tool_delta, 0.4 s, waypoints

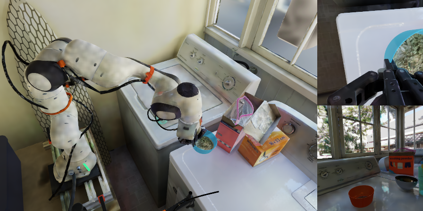R 155 767 543, 18 98 8, 90 -19 38, 3. Camera 899, 0 70 72, 100 0 0

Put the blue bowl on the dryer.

R337513539497498513497
